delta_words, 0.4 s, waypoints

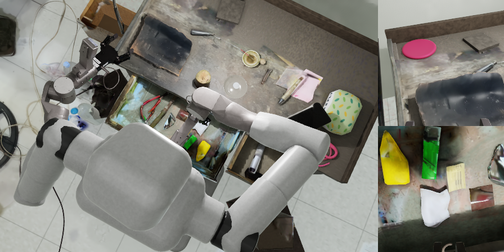R 41 1209 212, -1 100 -1, -78 0 62, 15. L -228 1096 457, 66 29 70, 72 2 -69, 70. Camera 1259, 0 99 15, 100 0 0

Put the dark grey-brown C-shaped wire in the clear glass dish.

R right 111 up 9 away 92 tipaway 1 cw 1 close 11
